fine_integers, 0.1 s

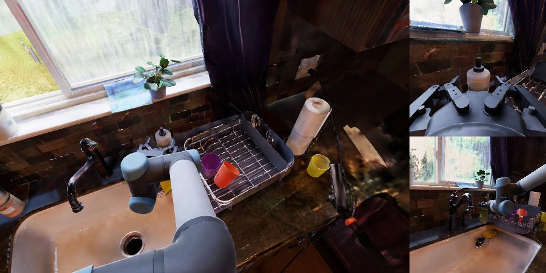R 725 -67 161, 87 -46 -15, -47 -88 0, 85. Camera 151 -1 861, 58 -26 -77, -41 -91 0
72502,-6711,16128,21058,-5253,18146,8493

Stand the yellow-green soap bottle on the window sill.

73887,-7681,15755,21070,-5244,18104,8494
